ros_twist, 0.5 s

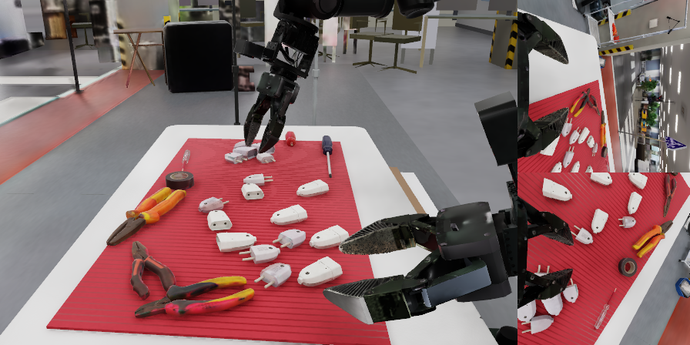R 551 -221 64, 35 25 -90, 57 -82 -1, 49. L 442 370 126, 90 -25 -37, -27 -96 0, 86. Camera 483 787 395, 6 -93 -36, -100 -6 0

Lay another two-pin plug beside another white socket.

right_twist: {linear: {x: 0.065, y: -0.263, z: -0.003}, angular: {x: -0.06, y: 0.08, z: -0.13}}
right_gripper: {position: 0.050}
left_twist: {linear: {x: 0.000, y: 0.000, z: 0.000}, angular: {x: 0.00, y: 0.00, z: 0.00}}
left_gripper: {position: 0.086}
